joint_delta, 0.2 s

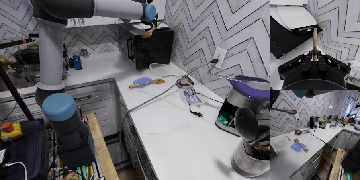R joints -154 -70 80 -145 -91 -25, 637 463 408, 64 30 -71, 67 -68 31, 17. Camera 171 -489 589, 25 77 -58, 95 -33 -2

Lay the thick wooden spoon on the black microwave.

R588612308577439564483
